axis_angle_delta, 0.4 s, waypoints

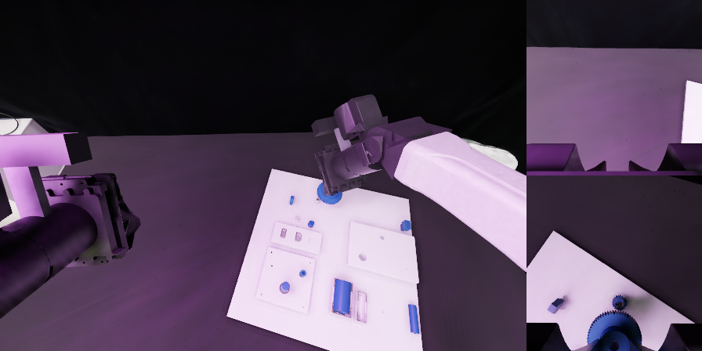R 459 -131 77, 40 11 -91, 25 -97 0, 30. L 335 248 232, 74 0 -67, 0 -100 0, 25. Camera 208 49 547, 54 -3 -84, -5 -100 0

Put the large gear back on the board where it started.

right position: -1.6 -11.1 0.0; rotation: 0.00 -0.05 -1.00 13.8; gripper: 0.0
left position: 0.0 0.0 0.0; gripper: 2.5
